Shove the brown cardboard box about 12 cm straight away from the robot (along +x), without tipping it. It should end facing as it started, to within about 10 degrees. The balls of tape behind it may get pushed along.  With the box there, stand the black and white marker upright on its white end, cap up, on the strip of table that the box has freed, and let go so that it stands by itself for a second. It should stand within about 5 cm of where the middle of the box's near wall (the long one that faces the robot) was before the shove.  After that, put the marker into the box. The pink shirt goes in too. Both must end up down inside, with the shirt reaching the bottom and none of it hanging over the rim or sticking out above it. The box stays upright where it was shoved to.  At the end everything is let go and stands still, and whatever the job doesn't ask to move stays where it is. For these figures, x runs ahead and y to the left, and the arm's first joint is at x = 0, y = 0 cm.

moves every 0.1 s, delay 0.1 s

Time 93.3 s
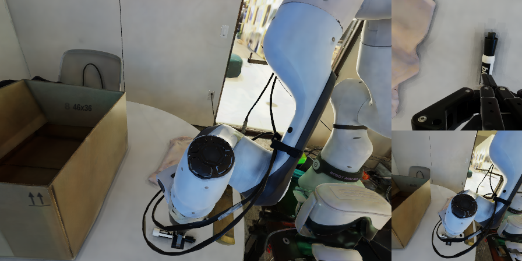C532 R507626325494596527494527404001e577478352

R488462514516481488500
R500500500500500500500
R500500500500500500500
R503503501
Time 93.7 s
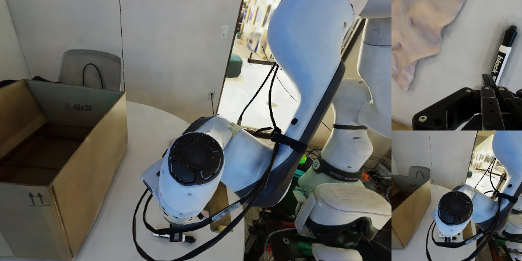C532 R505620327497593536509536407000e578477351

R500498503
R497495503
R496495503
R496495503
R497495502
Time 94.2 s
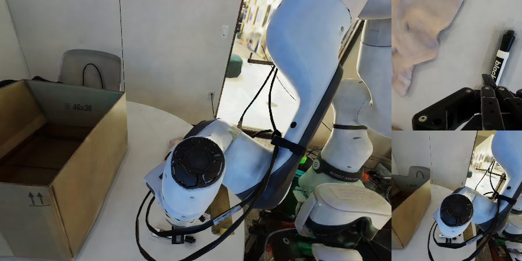C532 R506622327497593536508536407000e578477351

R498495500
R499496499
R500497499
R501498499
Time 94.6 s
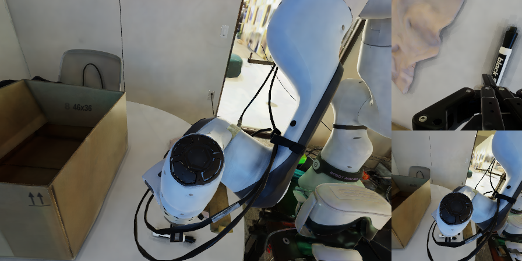C532 R505621327496593536508536407000e578477351

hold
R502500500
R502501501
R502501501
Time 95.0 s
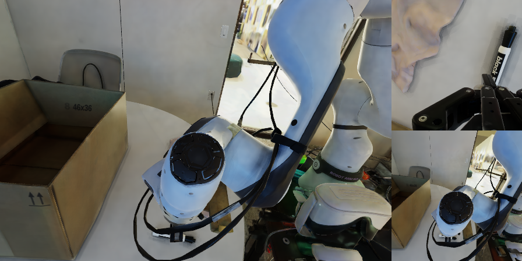C532 R505620327496593536508536407000e578477351

R502500500497502501530
R503499499493504503530
R503501498487507506540
R504502499483509509540
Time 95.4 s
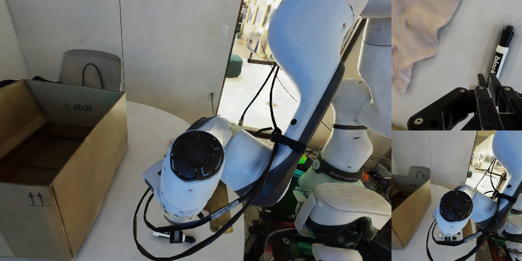C532 R504620326496594533506533406015e579476351

R505505501482510509540
R507507501483510509533
R508507500485510508525
R508508498486509507517
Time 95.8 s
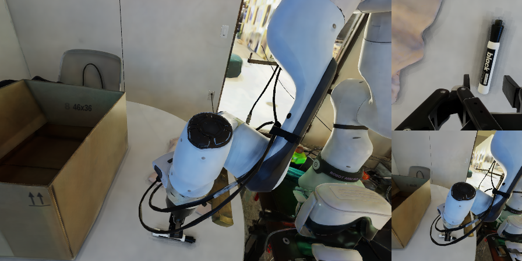C532 R504622326490598517497517401049e580474355

R507508496486509506508
R506507496487508506500
R505504498491506504500
R504502498495504502500
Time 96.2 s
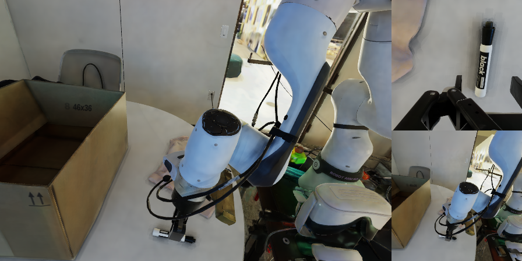C532 R505625325484599505489504401061e580474357

R503501498497503501500
R502500497498502501500
R502500497
R502500498
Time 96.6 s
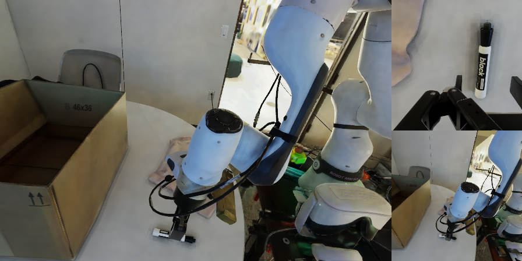C532 R506625325483599503487501401061e580474358

hold
hold
hold
hold
